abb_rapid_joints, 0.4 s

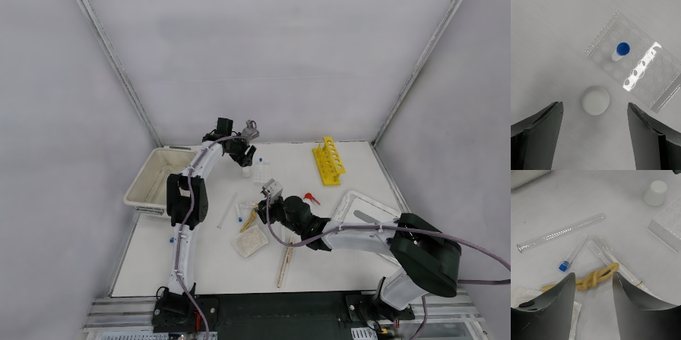R joints 53 97 47 34 8 2, 307 61 127, 68 67 -28, 70 -71 0, 33. L joints -13 136 125 -38 31 32, 561 111 114, 44 -61 -66, -82 -57 -1, 61. Camera -76 73 802, 63 0 -77, -2 -100 -2
T_ROB_R: MoveAbsJ [52.5,97.0,46.9,33.5,7.9,2.4], vmax, fine, tool0;
T_ROB_R: g_MoveTo 33.3;
T_ROB_L: MoveAbsJ [-12.5,136.5,125.0,-38.3,30.8,31.9], vmax, fine, tool0;
T_ROB_L: g_MoveTo 61.5;

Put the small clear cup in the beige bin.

T_ROB_R: g_MoveTo 33.8;
T_ROB_L: MoveAbsJ [-10.4,139.1,123.0,-37.5,36.7,38.7], vmax, fine, tool0;
T_ROB_L: g_MoveTo 61.9;
